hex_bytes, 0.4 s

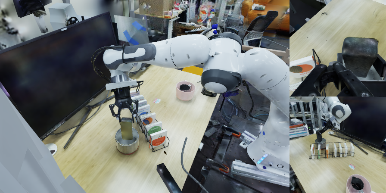R -82 628 586, 18 65 -74, -98 11 -14, 52. Camera 798, 0 63 78, 100 0 0

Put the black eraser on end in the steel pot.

75181488F7FD80C805DB3
